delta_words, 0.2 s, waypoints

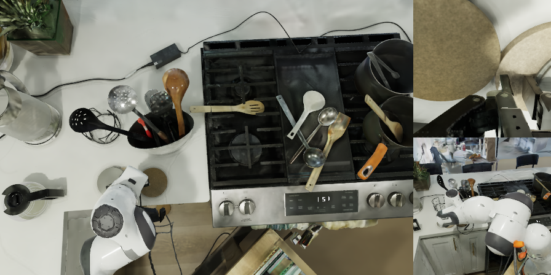R -257 916 55, -12 94 32, -98 -5 -21, 14. Camera 942, 0 98 22, 100 0 0

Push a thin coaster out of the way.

R left 8 down 3 away 3 tipleft 1 close 13
